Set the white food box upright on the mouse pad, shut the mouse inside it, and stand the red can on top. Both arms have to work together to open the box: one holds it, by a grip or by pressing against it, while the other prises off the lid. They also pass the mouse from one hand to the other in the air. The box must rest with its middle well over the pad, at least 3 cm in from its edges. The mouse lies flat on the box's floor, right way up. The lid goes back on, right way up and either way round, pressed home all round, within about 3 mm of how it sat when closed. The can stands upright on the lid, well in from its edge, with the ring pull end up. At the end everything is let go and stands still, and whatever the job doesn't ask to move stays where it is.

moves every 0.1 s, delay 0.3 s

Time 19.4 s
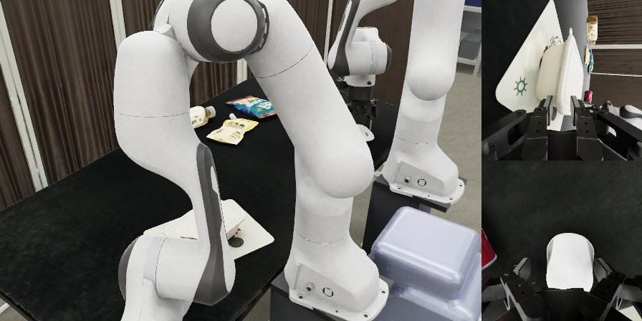C531 R597691607502599485594504534076e606530562 L474680453517531593506405531024e486548431

R501501502
hold
hold
hold
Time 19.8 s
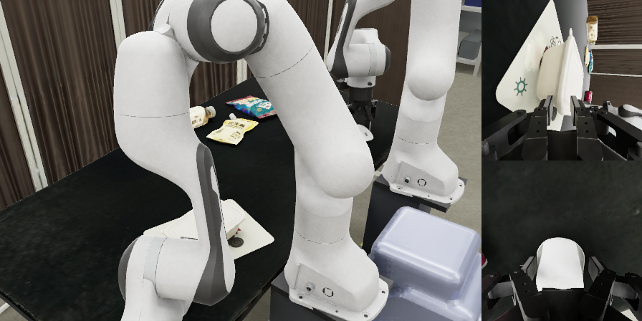C531 R599692609504599487593501536067e603531563 L474680453517531593506405531024e486548431

hold
hold
R499499499500500501460
R499499499500500501460
R499499499500500501460
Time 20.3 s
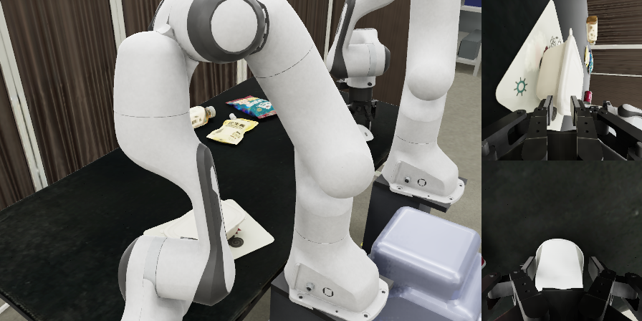C531 R599693609504599487593501536067e602531563 L474680453517531594506405531024e486548431

R499499499499500501460
R499499499499500501460
R499499499499500501460
R498499499
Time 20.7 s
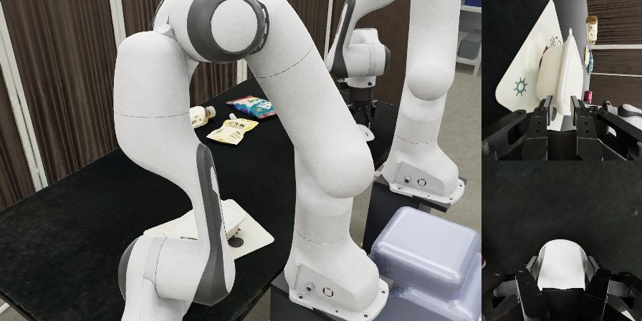C531 R599692610504599487593501536059e602531563 L474680453517531594506405531024e486548431

R498499499
R498499499
R498499499
R498499499
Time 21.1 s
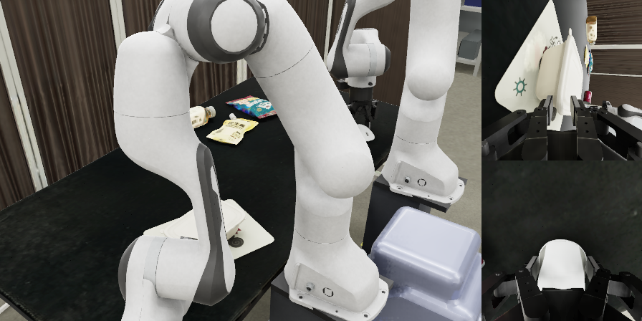C531 R599692610504599487593501536059e602531564 L474680453517531594506405530024e486548431

R498499498
R499500498
hold
hold
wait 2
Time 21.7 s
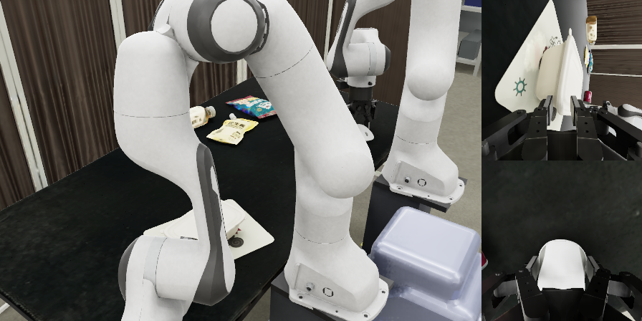C531 R599692609503599486593502536059e603531563 L474680453517531594506405530024e486548431

hold
R500493501 L499499494
R500487501 L498498488
R498473500 L497495481
R494462498 L497494475500502501500
R483454491500505502490e606494460 L498488476500506505500
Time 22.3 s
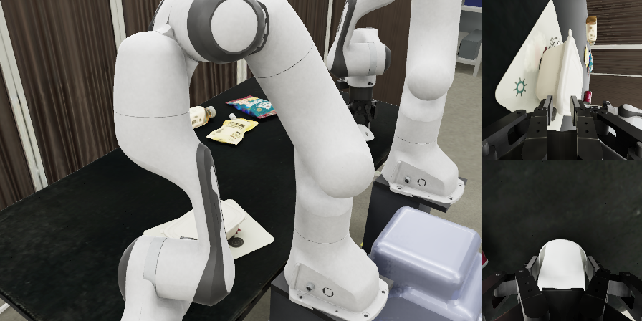C531 R599692609503599486593502536059e603531563 L474680453516531594506405530024e486548431

R474447488500507503490e604499452 L498484479500510509500
R459448483500511504490 L498477487499516515500
R447452478500513504490 L497470494499520520500
R439459472498515502490 L497465501499522523500
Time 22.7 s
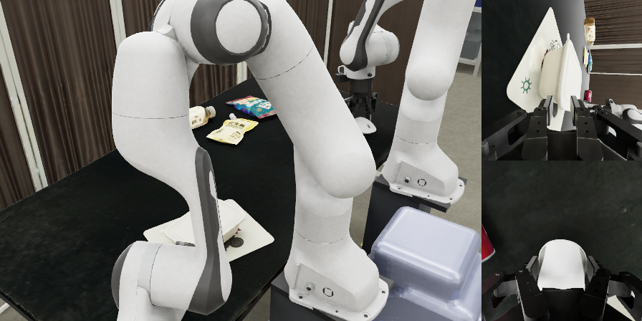C531 R599684609507598484593500537059e622529558 L472678447517531594510405530024e487548429

R437465468497516500490 L497463506499524525500
R435471462495516499490 L502465515498523524506
R436475459495516499490 L507469521498523524506
R441483451494517498490 L513473527498522523510
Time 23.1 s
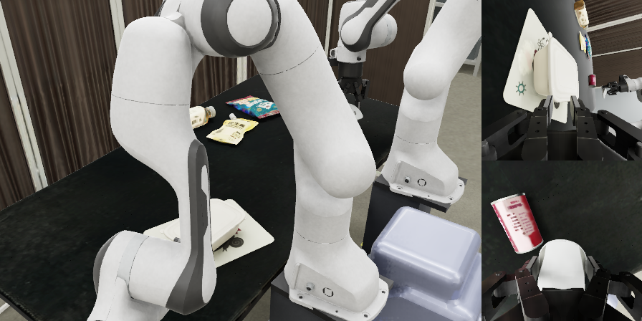C531 R587671605501598482596504528059e640529548 L471673444525533591529408526024e490546429

R445489444494517498490 L518478531497521523506
R450494438494517498490 L520481533497520523510
R452497433494517498490 L522482534497520524506
R454499430495518499490 L522482534497519524510
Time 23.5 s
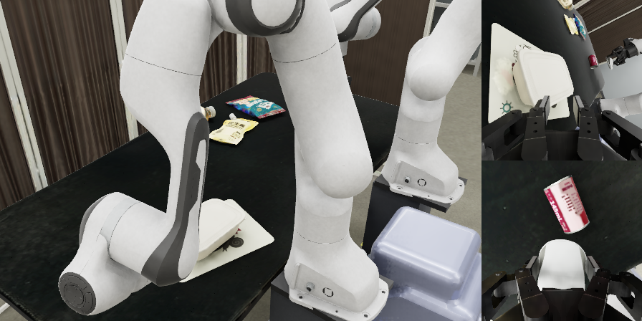C531 R567662594496597477599507513059e642530547 L470664448536539585554417515031e499539433

R454501430495518500490 L522482533497519524506
R453502431496519500490 L521481533497519524510
R454503432496519500490 L521482532497519525506
R454505434497518500490 L521482532497519525511
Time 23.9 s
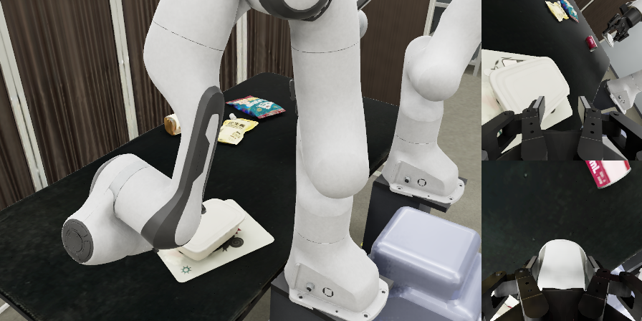C531 R550659573493595470600506496059e640529549 L475658458544548576573432500045e513532437

R454507435497518499490 L521483532497519525506
R454508437497518498490 L521483531497519525510
R452508438497518498490 L521484531498519525506
R449508439498518498490 L521484530498519526512
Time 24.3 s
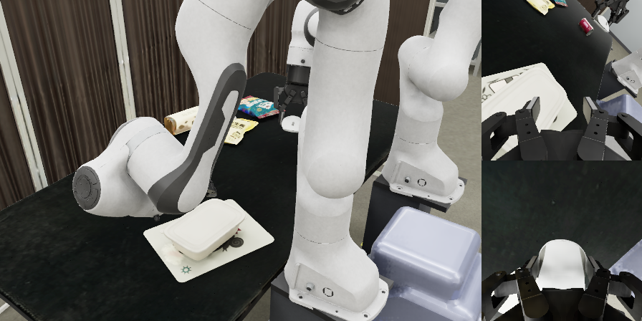C531 R536657552486593465598507480059e636529551 L478653467547557568584449485057e528528439

R448509440498518498490 L521485530498519526508
R447510440499518497490 L520485529498519526512
R446511440499519497490 L520485529498519526506
R447511443499518497490 L519486528499518525509
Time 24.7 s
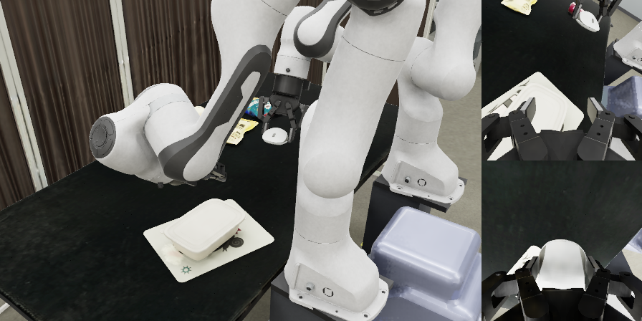C531 R524656534480590461594506466059e627527552 L482648476546565560589465470065e542527440

R448511445500518498490 L518487527499517524505
R457512457501515498490 L515490521499513521506
R465513469502513499490 L512493516500510517500
R477513484502509499490 L508498509500506512500
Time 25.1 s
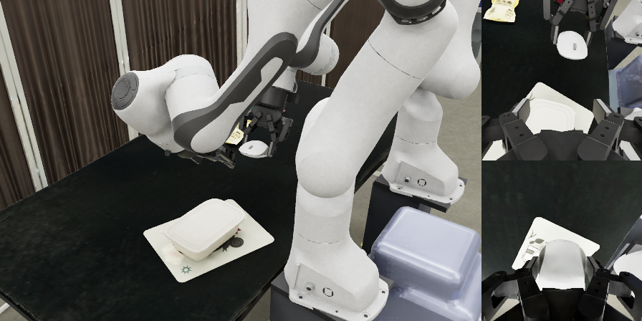C531 R509654512475587459587502451059e612527544 L487642486542575551586486450081e560529437

R485512496503507499490 L506501504500503508500
R491510502503506499490 L504504501500501506500
R494508504503505499490 L503504500500500505500
R495507504503505500490 L502504501500500504500
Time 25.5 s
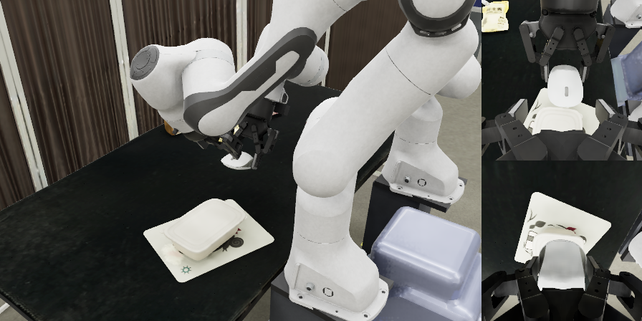C531 R500655502472587459583500444059e603528537 L490639490537581546581497441085e569532434

R496507504503504500490 L502504501500500504500
R497507503503503500490 L503503501500500503500
R498506501502502500490 L503501501
R499504500
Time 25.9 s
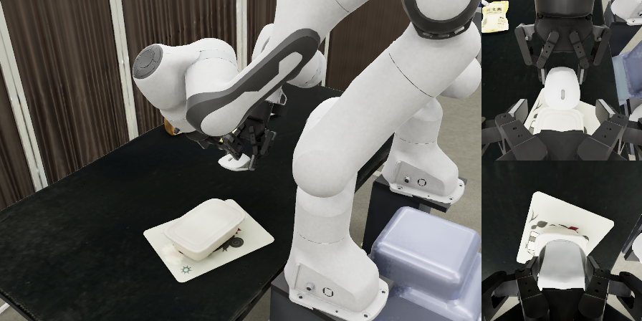C531 R499656502471587460581500442059e602528536 L490640490536581546581498441085e570533433

hold
hold
R499498501
R500498501
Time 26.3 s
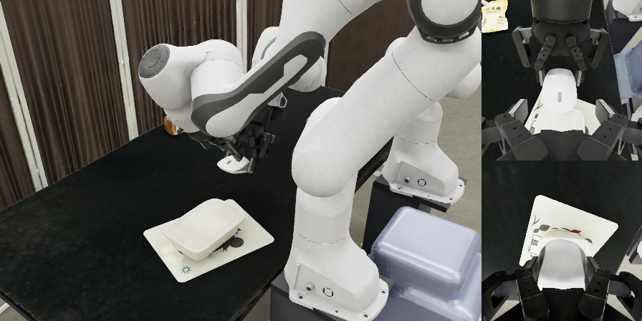C531 R498658502471588463580502440059e600529535 L491640491534582546580501440085e572534432

hold
hold
R502499499
R502499499
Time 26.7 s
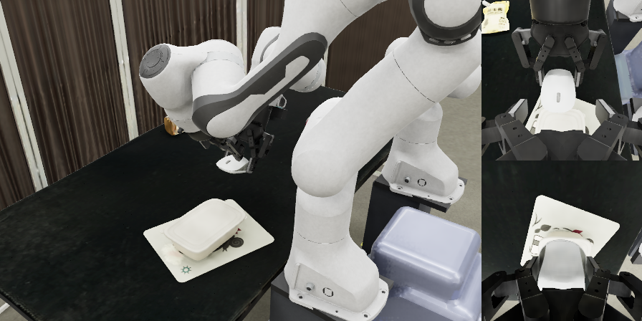C531 R498658503470588463580502440059e600529535 L491640491533582547580501441085e573534431

hold
hold
hold
hold
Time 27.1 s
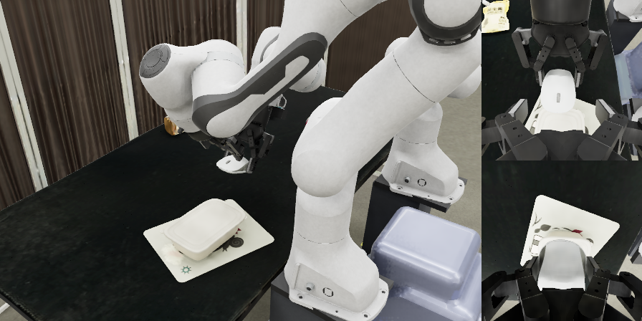C531 R498658502470588463580502440059e600529535 L491640491533582547581501441085e573534431

hold
hold
hold
hold
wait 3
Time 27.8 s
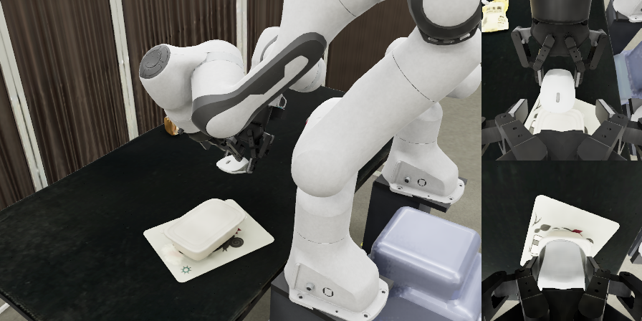C531 R498658502470588463580502440059e600529535 L491640491534582546581500441085e573534432

hold
hold
hold
hold
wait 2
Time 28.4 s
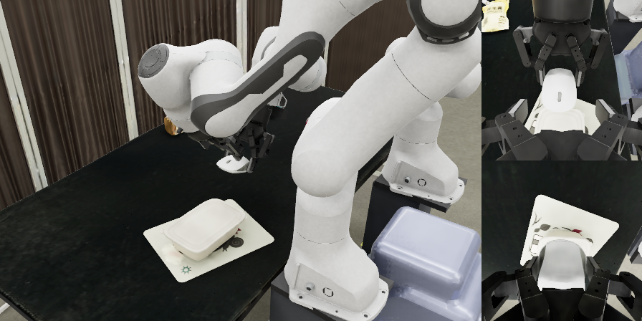C531 R498657502470588463580502440059e600529535 L490640491534582546581500441085e572534432

L502506503
L503512506
L505520511
L506528515
L507529517
L508529517
L507524514
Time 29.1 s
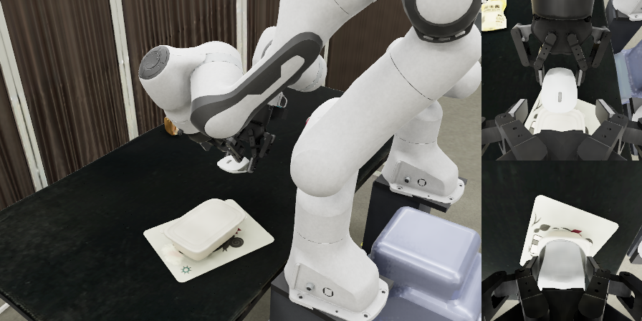C531 R498657502470588463580502440059e601529535 L491642492534582545580499440085e570533432

L505519511
L504514508
L502510506
L502507505e501499508
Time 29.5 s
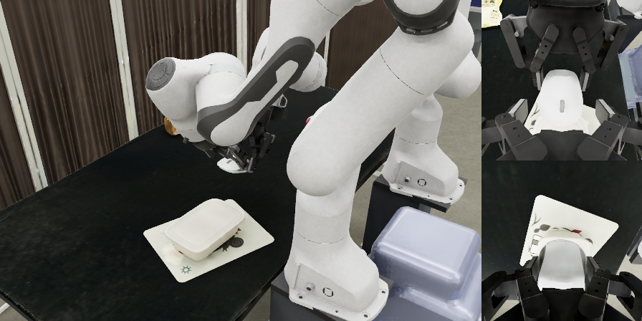C531 R498657502470588463580502440059e601529535 L493649496535582545580498440085e564531432

L501505504e503500508
L500504503502499502494
L499504500502499502494
L498504499502498502460
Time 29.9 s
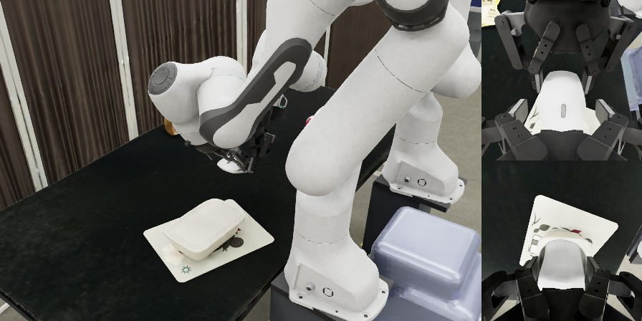C531 R498657502470588463580502440059e601529535 L494651497536582544580498440085e562530433

L499504498501498501460
L500502498501499501460
L500501499500500501460
L499499500500500501460
